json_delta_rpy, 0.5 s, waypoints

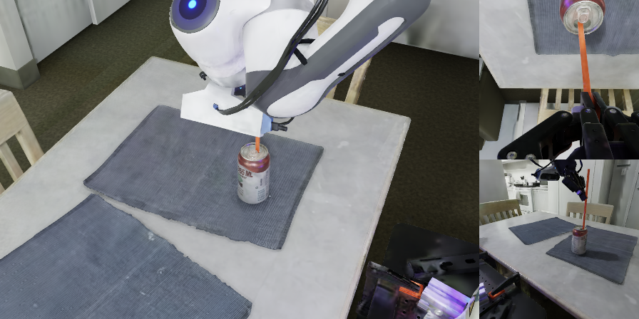R 474 -225 250, 0 -62 -79, 100 0 0, 7. Camera 190 504 798, 30 -68 -67, -92 -40 0

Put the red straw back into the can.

{"arm": {"position": {"x": -0.1, "y": 0.7, "z": -62.8}, "rotation": {"roll": 0.2, "pitch": -0.4, "yaw": 0.1}, "grip": 0.00}}
